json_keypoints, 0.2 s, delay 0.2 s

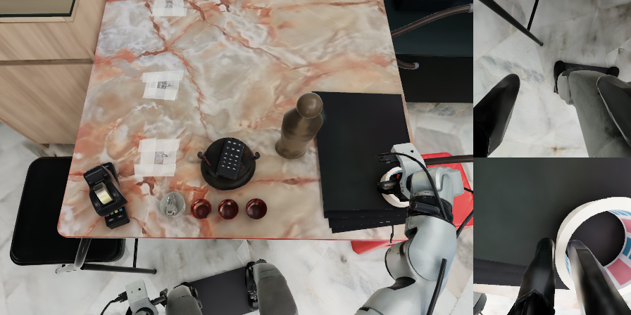R 241 -428 381, 20 2 -98, -7 -100 -3, 11. L 153 226 88, 36 9 -93, 12 -99 -5, 75. Camera 144 -33 1080, 35 -9 -93, -25 -97 0
{"right": {"points": [217.6, -430.9, 498.8, 242.1, -413.0, 381.7, 240.0, -443.9, 380.6]}, "left": {"points": [109.4, 214.8, 199.4, 158.7, 178.7, 85.8, 147.2, 272.5, 90.4]}}

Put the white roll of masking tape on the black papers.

{"right": {"points": [210.6, -434.4, 493.9, 232.0, -411.7, 375.8, 228.5, -457.4, 375.3]}}
